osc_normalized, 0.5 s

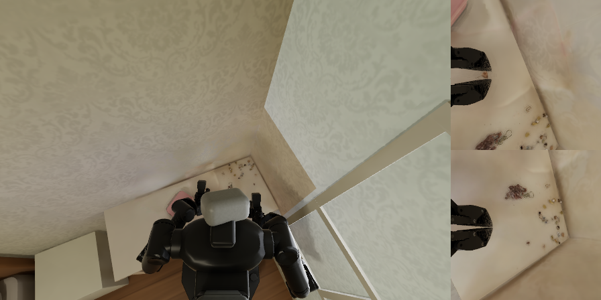R 289 -179 81, 61 4 -79, 6 -100 0, 0. L 380 110 53, 66 -6 -75, -9 -100 0, 14. Camera -84 9 1430, 48 -2 -88, 0 -100 2

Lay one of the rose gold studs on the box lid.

[0.000, 0.000, 0.000, 0.000, 0.000, 0.000, 1.00, -0.151, 0.193, 0.115, -0.002, 0.000, -0.001, 0.91]
